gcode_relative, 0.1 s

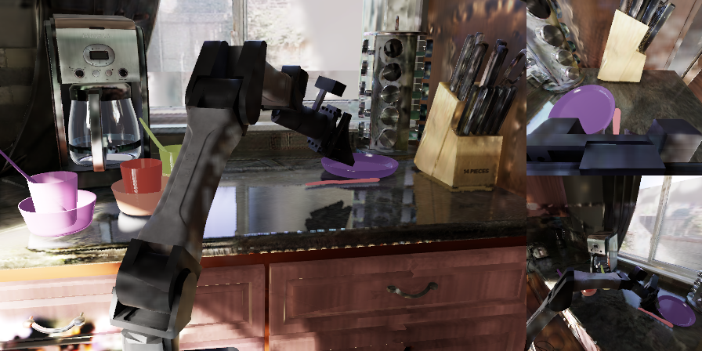R 497 -367 56, 16 -90 -40, -99 -16 -5, 38. Camera -456 -73 298, 96 -11 -27, -12 -99 0

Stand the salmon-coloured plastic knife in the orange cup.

G91 G1 X-0.2 Y0.0 Z-6.7 A0.3 B0.5 C-0.1 S38.1
